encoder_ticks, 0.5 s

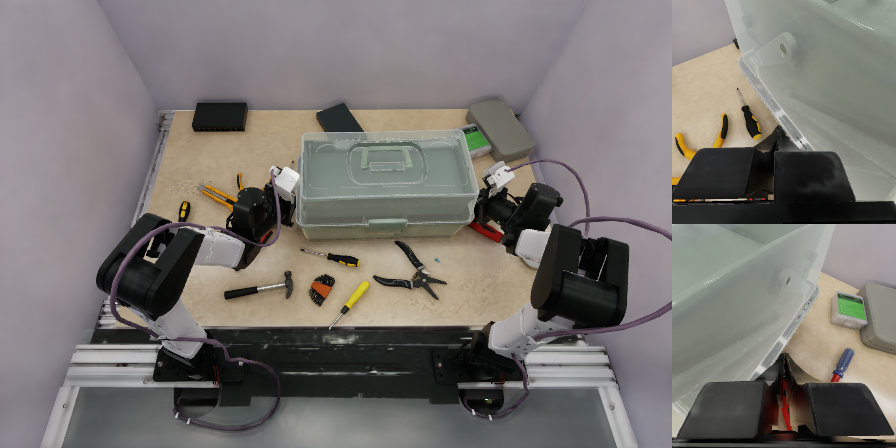R joints -19 94 35 32 -48 -28, 392 -327 83, 80 51 -31, 56 -82 10, 0. L joints -23 99 33 50 9 5, 391 111 72, 80 -51 -31, -54 -84 -3, 0. Camera -109 12 864, 48 0 -88, 0 -100 0
1837,3120,2443,2408,1497,1728,0,1786,3175,2423,2613,2148,2104,0

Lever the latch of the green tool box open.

1719,2978,2447,2170,1388,1618,0,1801,2964,2375,2451,2175,2107,0
